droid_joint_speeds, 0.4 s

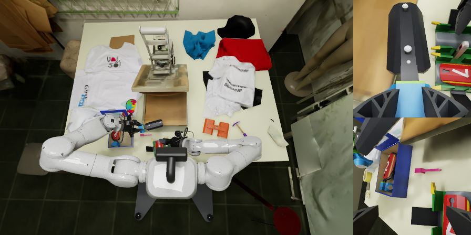R joints -44 -36 -14 -129 113 -9 -18, 210 80 150, 25 82 -51, 16 -56 -81, 71. L joints 108 29 -69 -121 -61 -6 -30, 291 230 202, 15 -59 -80, -97 -25 0, 30. Camera -15 -31 1343, 32 2 -95, 2 -100 -1

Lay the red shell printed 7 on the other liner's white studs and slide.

[0.19, -0.49, 0.06, -0.08, 0.22, -0.01, -1.15, 0.20, 0.00, 0.00, 0.00, 0.00, 0.00, 0.00, 0.00, 1.00]
